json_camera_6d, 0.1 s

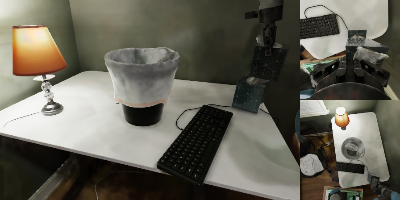R 477 -198 738, 16 94 31, 64 -34 69, 17. Camera 433, 0 -90 -44
{"arm": {"position": [0.477, -0.198, 0.738], "rotation": [-0.750, -0.089, 0.656, 0.642, -0.342, 0.687], "gripper": 0.017}}

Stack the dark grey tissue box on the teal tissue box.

{"arm": {"position": [0.468, -0.196, 0.748], "rotation": [-0.750, -0.089, 0.655, 0.641, -0.342, 0.687], "gripper": 0.000}}
